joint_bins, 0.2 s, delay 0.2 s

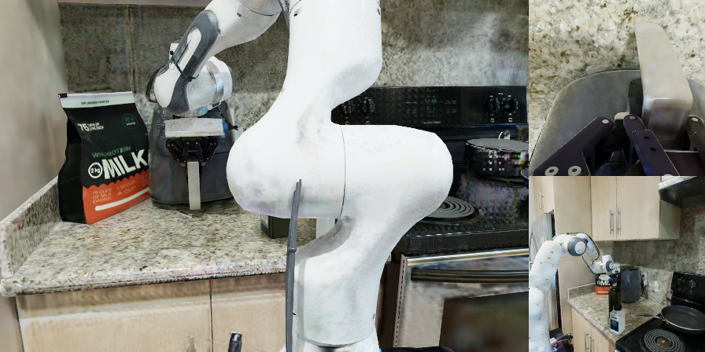R joints -8 22 28 -109 -26 144 32, 660 203 131, 29 1 -96, -3 100 0, 31. Camera -454 139 398, 96 -11 -25, -12 -99 0

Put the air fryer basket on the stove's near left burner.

127 121 130 120 132 130 127 0
